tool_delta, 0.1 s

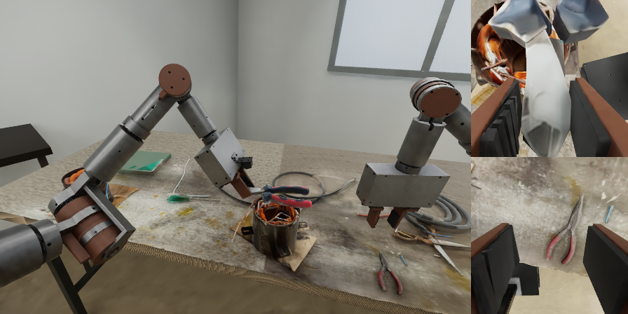R 350 366 409, -1 100 6, 100 1 -2, 42. L 29 314 461, 55 82 -14, -24 0 -97, 26. Base. Camera 503, 0 44 90, 100 -1 0

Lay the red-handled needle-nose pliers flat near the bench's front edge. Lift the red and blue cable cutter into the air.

R506475471501504470501 L500500500500500500474 B500500500
